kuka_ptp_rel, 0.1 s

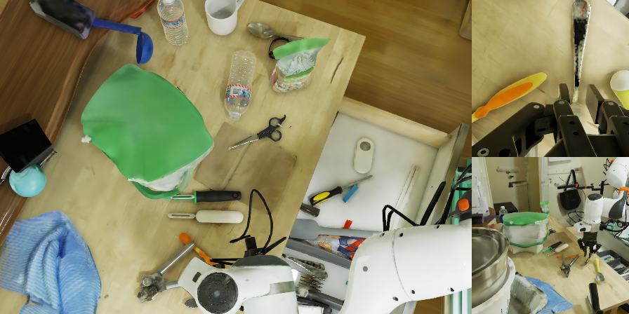R joints 11 29 3 -97 -2 126 -3, 655 154 38, 0 0 -100, -30 96 0, 24. Camera 614 158 1310, 4 -25 -97, -99 -11 -1

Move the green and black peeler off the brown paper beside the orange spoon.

PTP_REL {A1 -1.07, A2 -1.30, A3 -0.29, A4 -2.23, A5 0.47, A6 2.37, A7 -1.07}
GRIP(29.1)
